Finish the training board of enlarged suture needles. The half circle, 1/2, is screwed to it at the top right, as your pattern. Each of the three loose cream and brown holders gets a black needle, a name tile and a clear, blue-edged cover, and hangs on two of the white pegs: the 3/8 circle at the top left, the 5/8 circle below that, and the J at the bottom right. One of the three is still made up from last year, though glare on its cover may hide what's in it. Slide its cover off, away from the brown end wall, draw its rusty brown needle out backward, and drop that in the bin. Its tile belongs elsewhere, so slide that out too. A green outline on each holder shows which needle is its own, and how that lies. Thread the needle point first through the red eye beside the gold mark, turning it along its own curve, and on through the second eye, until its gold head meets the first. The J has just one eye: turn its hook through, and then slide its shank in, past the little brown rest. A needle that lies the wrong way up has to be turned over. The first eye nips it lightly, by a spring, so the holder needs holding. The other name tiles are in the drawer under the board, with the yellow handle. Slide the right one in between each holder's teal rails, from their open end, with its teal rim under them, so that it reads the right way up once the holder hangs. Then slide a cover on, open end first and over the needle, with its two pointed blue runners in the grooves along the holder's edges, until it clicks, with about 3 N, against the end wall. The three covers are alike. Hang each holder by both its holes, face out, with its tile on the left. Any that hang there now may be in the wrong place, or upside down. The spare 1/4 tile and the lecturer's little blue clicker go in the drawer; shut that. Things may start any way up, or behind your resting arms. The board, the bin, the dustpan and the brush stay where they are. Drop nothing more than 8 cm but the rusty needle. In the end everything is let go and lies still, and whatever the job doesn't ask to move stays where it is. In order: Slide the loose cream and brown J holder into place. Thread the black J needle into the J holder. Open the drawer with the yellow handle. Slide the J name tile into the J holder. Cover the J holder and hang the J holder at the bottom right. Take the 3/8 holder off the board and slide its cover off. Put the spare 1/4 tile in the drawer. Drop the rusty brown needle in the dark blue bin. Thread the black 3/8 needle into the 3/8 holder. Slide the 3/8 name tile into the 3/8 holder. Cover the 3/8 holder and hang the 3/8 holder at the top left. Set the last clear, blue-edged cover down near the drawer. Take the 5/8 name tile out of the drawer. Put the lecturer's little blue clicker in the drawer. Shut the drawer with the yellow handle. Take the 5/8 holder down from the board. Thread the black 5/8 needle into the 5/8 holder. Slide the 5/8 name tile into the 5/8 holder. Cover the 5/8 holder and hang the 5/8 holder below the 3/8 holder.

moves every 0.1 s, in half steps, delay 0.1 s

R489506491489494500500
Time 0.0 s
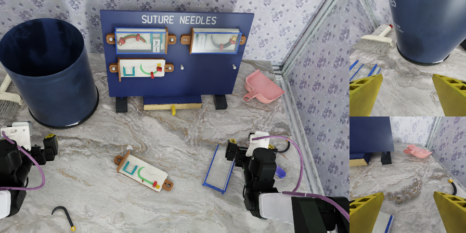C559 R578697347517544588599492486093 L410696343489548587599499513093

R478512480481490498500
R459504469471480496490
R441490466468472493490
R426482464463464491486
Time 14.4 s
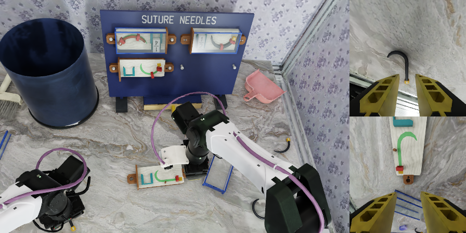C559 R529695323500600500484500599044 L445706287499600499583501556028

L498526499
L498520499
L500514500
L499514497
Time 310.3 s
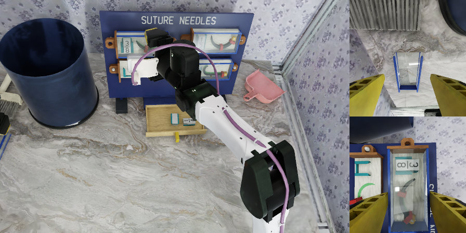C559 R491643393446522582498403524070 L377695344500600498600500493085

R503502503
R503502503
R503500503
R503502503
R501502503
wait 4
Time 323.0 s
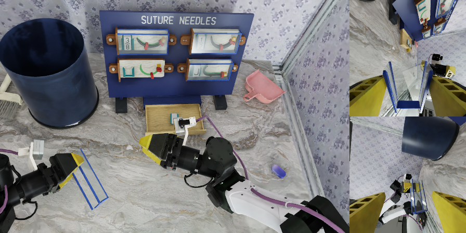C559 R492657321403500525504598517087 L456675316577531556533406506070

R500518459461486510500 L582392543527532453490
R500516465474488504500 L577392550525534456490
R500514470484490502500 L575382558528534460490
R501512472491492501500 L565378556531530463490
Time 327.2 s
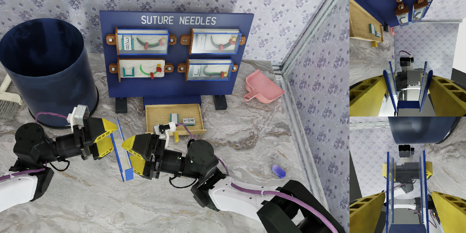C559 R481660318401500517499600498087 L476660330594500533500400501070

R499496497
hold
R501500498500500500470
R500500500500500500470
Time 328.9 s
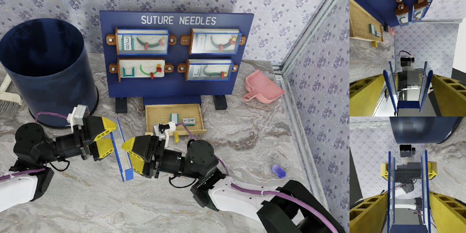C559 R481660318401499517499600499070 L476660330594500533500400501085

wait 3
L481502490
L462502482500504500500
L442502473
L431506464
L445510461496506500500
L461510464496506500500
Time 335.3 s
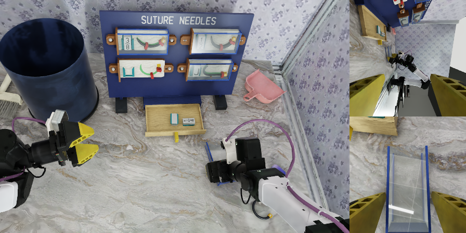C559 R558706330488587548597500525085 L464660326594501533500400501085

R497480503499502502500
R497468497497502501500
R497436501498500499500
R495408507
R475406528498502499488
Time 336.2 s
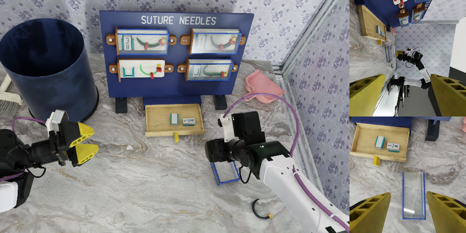C559 R548687341487589545597502525059 L464660326594501533500400501085

R427504565474522495487
R433506561478524495487
R437512556478524495493
R445518548479522493500
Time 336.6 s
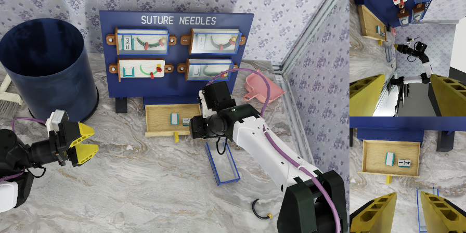C559 R536686353490592538598504518042 L464660326594501533500400501085

R447522547482520492500
R457526536484518491500
R462528527484516491500
R469530522487512490500
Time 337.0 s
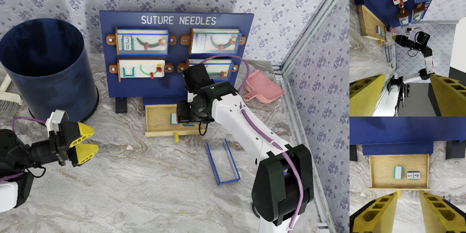C559 R527687362492594533599505510040 L464660326594501533500400501085

R472530521487512490500
R472532519487510490500
R470532520489510491500
R473532517489510491500
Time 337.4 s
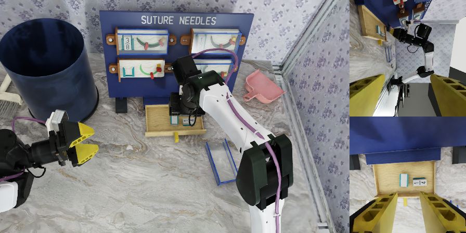C559 R521688368494595530600504506040 L464660326594501533500400501085

R479532513491508492500
R488530503493506491500
R498528495493504491500
R499524491493504491500
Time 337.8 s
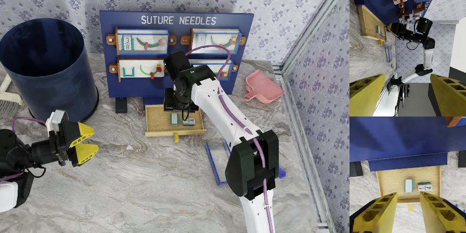C559 R518689371495596529600504503040 L464660326594501533500400501085

R498522495495504491500
R497522497497502492500
R497524497497502492500
R497524497496502494500
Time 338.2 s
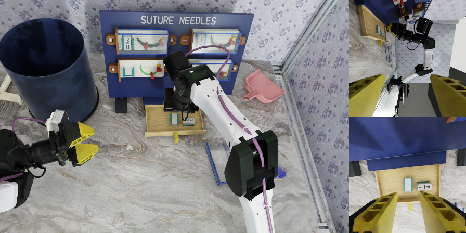C559 R518690371497596528600503502040 L464660326594501533500400501085

R499516497
R502504501
R501494503
R501494503
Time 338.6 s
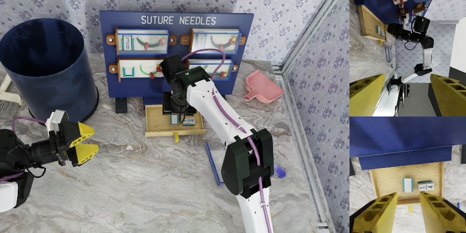C559 R518692370500597526600500502040 L464660326594501533500400501085

hold
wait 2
R497518503502498501500
R495536507
R496550505
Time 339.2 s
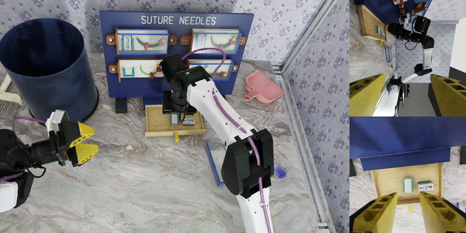C559 R518693370500597526600500501040 L464660326594501533500400501085

R492552508
R491548511
R491546511
R491540511
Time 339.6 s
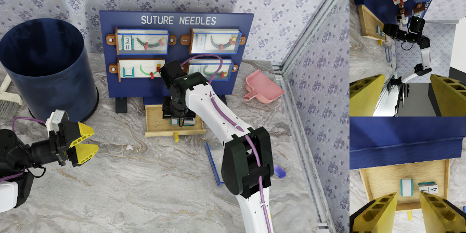C559 R518699369500597525600499501040 L464660326594501533500400501085

R492540508
R492530508
R492522508
R492514508
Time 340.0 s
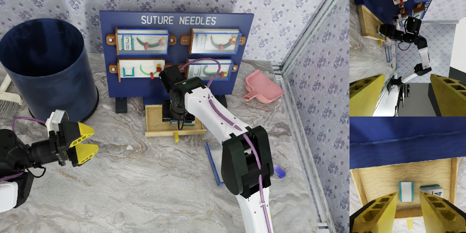C559 R518703370500597525600500501040 L464660326594501533500400501085

R493514506
R494514504
R494514504
R497512503
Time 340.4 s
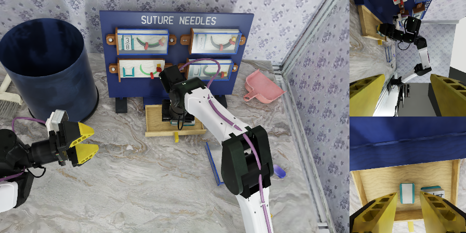C559 R518703370500597526600500501040 L464660326594500533500400501085

R497508503
R497504501
hold
hold
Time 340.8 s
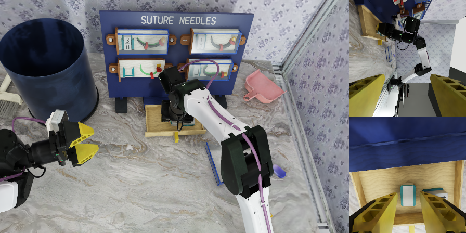C559 R517704370499596527600500502040 L464660326594500533500400501085

hold
R501502498497500501475
R501502498497500501475
R501502498498500499486
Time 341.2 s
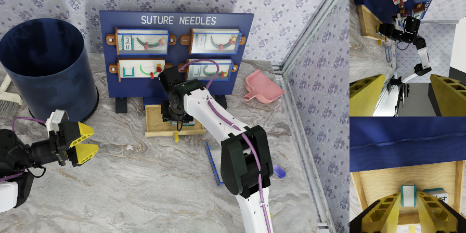C559 R517704371499596527600500502028 L464660326594500533500400501085

R501502498497500501488
R501502498497500501488
R501502498497500501488
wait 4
R503484493498500499490 L504500495504500502500
R504466486496500498490 L508500491509502504500
R501434477497500501490 L519500480528504510490
R496402472501498507490 L529500469545506517490
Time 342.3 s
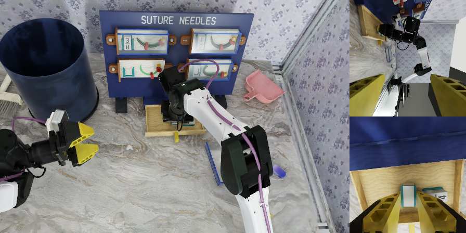C559 R518704370500597526600500502027 L464660326594500533501400500083

R485396468510502524490 L540500458566506524486
R474386465519508538490 L541502450580506527491
R465382459524514551490 L540506447589506531491
R454388470531518561490 L539510449593504531495
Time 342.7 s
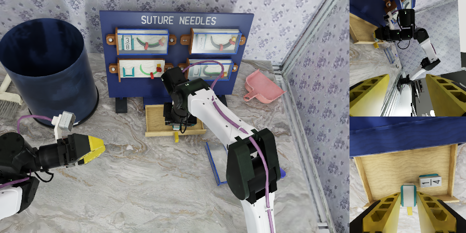C559 R518699363496597522600504500027 L470659320596500527509405470067

R445398470529520569490 L536512452595504532500
R442404469527520574490 L536516452596504530500
R437398465526518583490 L531516459589504527500
R432386460528516588490 L527516462582504526500
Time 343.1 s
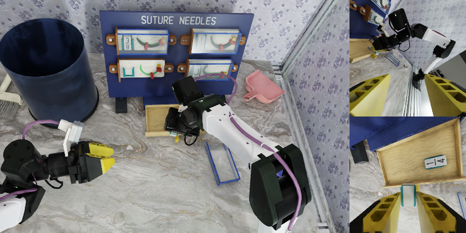C559 R516693354475592529595529491027 L477658314597501522517430430063

R429376452527512596490 L520514467571502522500
R427366447524508602490 L515514469561500519500
R425362436520500606490 L511516474548500516500
R426356428517494609490 L507518479536500513500
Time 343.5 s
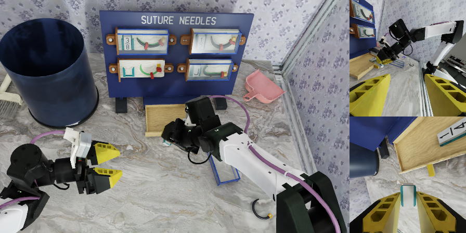C559 R510686341443574536574565483027 L482658309598502520519463409063

R428356419511486607490 L501518483524498510500
R430352414509480606490 L497516486513498505500
R434352411506472598490 L497514486507498505500
R442356406504466593490 L497514486
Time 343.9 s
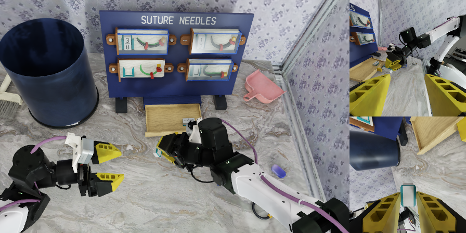C559 R502679328417546531541589478027 L482658309598503520520472406063

R451362412503464580490 L497512486
R459370413504464571490 L497512486
R467380423505466559490 L498510488
R475394431505470550490 L501508494
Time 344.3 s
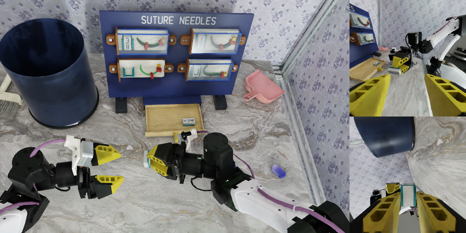C559 R496672319405524520518595474027 L482659308598503520520473406063

R484416445503476538490 L501506498
R489436454500480530490
R495452465504486521490
R497458471506490516490
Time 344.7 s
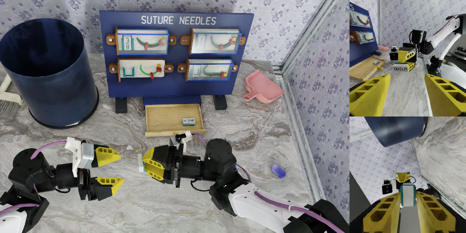C559 R493665314401510511506595470027 L482660307598504521521473406063

R500460474512492514490
R501462477512492514490
R501464477512492512490
R500466478512494512490
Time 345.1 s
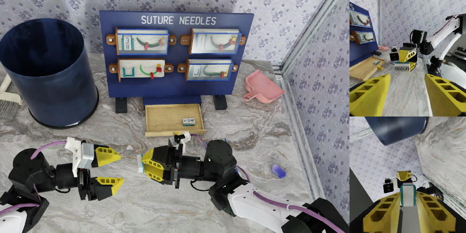C559 R493664313401508509505595469027 L482660307598504521521473406063

R502468481511494509490
R501470487509496508490
R503472493510498507490
R502480496507500505490
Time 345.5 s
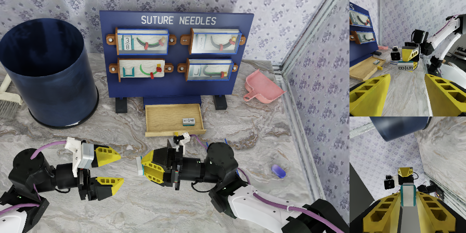C559 R493662311400505507503596472027 L482660307598504521521473406063

R501492498
hold
R500504500
hold
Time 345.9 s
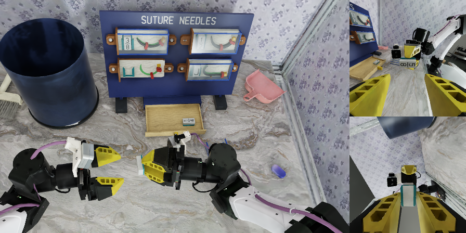C559 R493660310400503507501597475027 L482660307598504521521473406063

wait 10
L516500504
L531498509502500501500
L541498511
L540498519
L536492528505496498500
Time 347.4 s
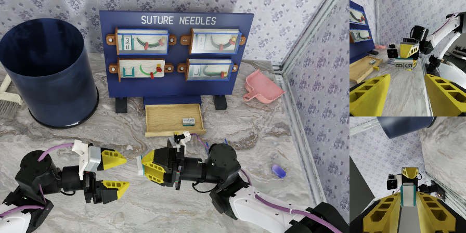C559 R493660310400503507501597474027 L486661305598505518519472406063

L533486529507496499500
L530484526508496497500
L529482523508496497500
L522484520508496497500
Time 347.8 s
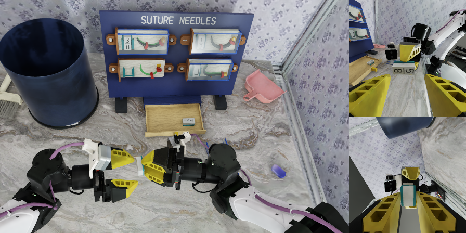C559 R493660310400503507501597474027 L491662307598506518519472406063

L513484521506496496500
L509482519508498497500
L507482518508498497500
L507484518506498496500
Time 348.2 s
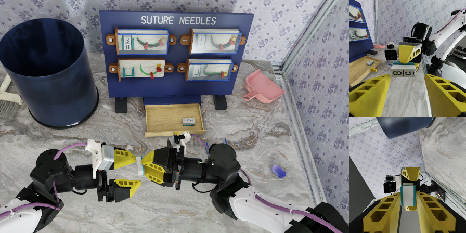C559 R493660310400503507501597474027 L492662307598506519520472406063

L507486518506498496500
L507488514505498498500
L503490508
L501492503
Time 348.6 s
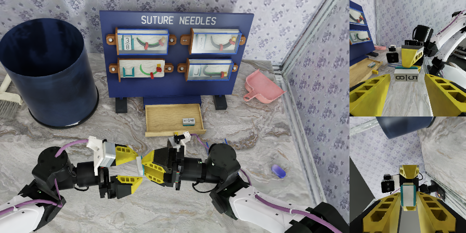C559 R493660310400503507501597474027 L493661309598505520520474406063

hold
hold
L501498498500500500465
L501498498500500500465
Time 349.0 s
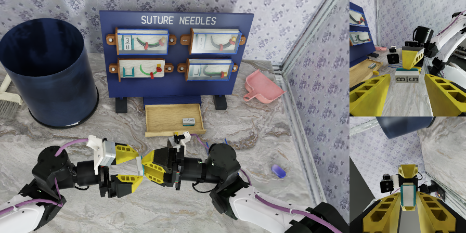C559 R493660310400503507501597474027 L493660309598505520521474406055

L500498500500500500482
L501498498501502498488
L501498498501502498488
L501498498501502498488
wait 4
R499500502500500500520
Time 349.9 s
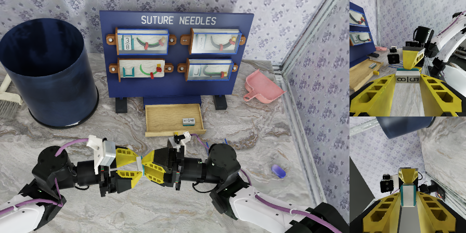C559 R493660310400503507501597474027 L493661309598505520521474406041

R499500502500500500520
R499500502500500500515
L501506498
L499508497
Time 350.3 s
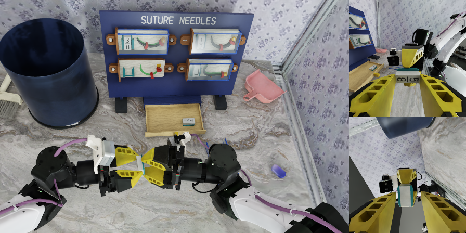C559 R493660310400503507501597474046 L493659310598503520521476405041

L499508497
L499508497
L499508497
R519502497498498499500 L499508497
R539504495494496498500 L499508497
R571510496493502495500 L499508497
R596516495493506491500 L499508497
R607532498507518479500 L499508497
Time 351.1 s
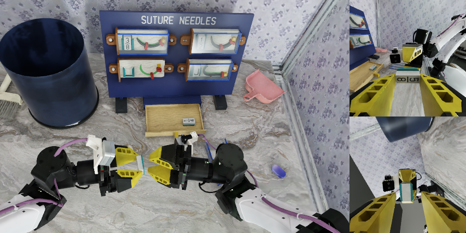C559 R500660311401504511501596472046 L493659310598503520521476405041

R608546500521526470500 L499508497
R608560502533528458500 L504526502490496513490
R609572505539530449500 L507546505484492523490
R611576510538528440500 L515558506489490541490
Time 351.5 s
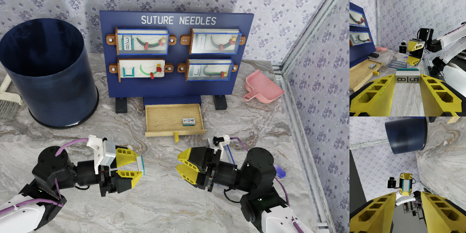C559 R519662314406515532512599489046 L493664309598509519521470407041

R613580511539526434500 L519554512502488551490
R615580512535520428500 L518546514515492561490
R614568514536514426500 L513552514521496568490
R613554515534506421500 L510562513525504578490
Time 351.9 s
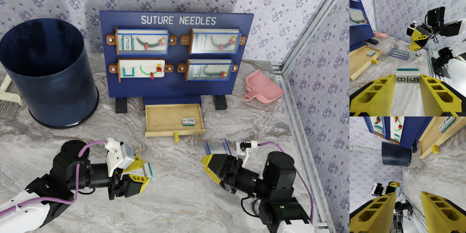C559 R536671317419533549538593500046 L498670309593529520528473408041

R614546514533498418500 L506570511527510585490
R616546514526490413500 L504582510526522592490
R620554514518484412500 L498592506523530599490
R623558511510474411500 L492588503523542599490
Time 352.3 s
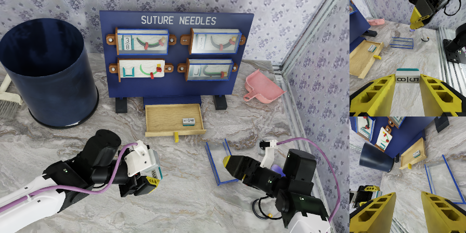C559 R555677322439552560571570511046 L503677311579559518527494404041

R629558509503468410500 L489580500523552599490
R631552508496456412500 L487570499521558594490
R633552509490448415500 L484566496518562590490
R626550506484440426500 L479558493514562580490
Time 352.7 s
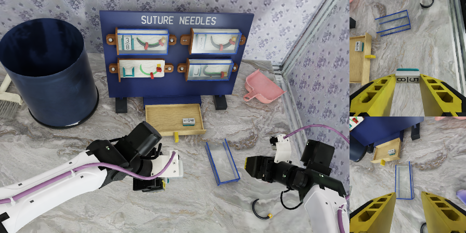C559 R576685326461574555592533521046 L509687312552585510502511401041

R617550502480436435500 L475550492510562574490
R597542496478436449500 L471542492505556565490
R584536492477438462500 L473536493503554560490
R566530489479446474500 L476534494503552555490
